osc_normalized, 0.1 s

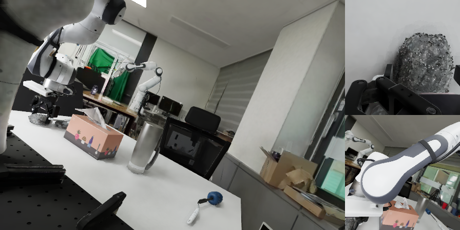R 413 473 17, 0 0 -100, -24 97 0, 84. Camera -148 -456 341, 90 43 -4, 41 -82 40

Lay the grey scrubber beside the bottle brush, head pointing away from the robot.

[-0.001, 0.002, -0.001, 0.000, 0.000, 0.000, -0.99]
